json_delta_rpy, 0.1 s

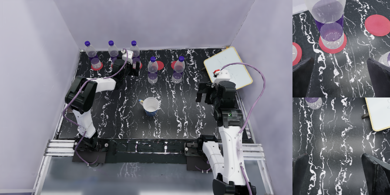R 226 -298 248, 86 2 -51, 2 -100 0, 91. L 490 118 123, 91 -30 -29, -31 -95 -1, 90. Camera -214 -38 958, 49 5 -87, 6 -100 -3

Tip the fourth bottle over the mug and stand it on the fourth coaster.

{"left": {"position": {"x": -12.0, "y": -7.8, "z": 0.8}, "rotation": {"roll": 0.0, "pitch": 0.0, "yaw": -1.5}}}
